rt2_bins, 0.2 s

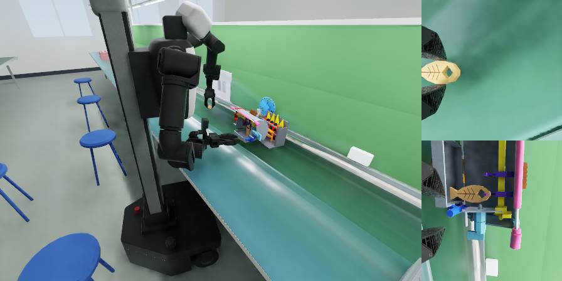R 320 -63 90, 100 -3 -8, -3 -100 3, 40. L 337 592 37, 7 25 -97, -96 27 0, 33. Camera -78 -940 647, 23 83 -51, 96 -27 0

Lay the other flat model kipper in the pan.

0 88 101 120 121 141 152 142 128 128 128 128 128 128 195
